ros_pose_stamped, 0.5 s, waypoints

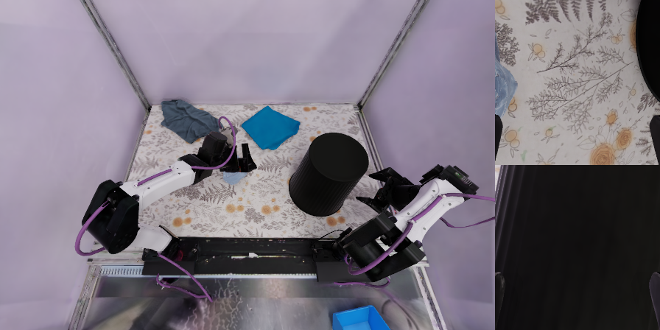R 169 -372 199, 38 22 -90, -79 58 -19, 89. L 291 38 143, 51 -60 -61, -30 -79 53, 89. Camera -121 12 859, 50 2 -87, 1 -100 -2
right_pose: {position: {x: 0.1692, y: -0.3715, z: 0.1987}, orientation: {x: -0.459, y: 0.860, z: 0.008, w: 0.223}}
right_gripper: {position: 0.0886}
left_pose: {position: {x: 0.2915, y: 0.0380, z: 0.1428}, orientation: {x: 0.895, y: -0.061, z: 0.307, w: 0.317}}
left_gripper: {position: 0.0886}

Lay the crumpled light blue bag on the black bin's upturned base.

right_pose: {position: {x: 0.1696, y: -0.3712, z: 0.1991}, orientation: {x: -0.458, y: 0.860, z: 0.008, w: 0.226}}
left_pose: {position: {x: 0.2820, y: 0.1212, z: 0.1246}, orientation: {x: 0.762, y: -0.230, z: 0.579, w: 0.175}}
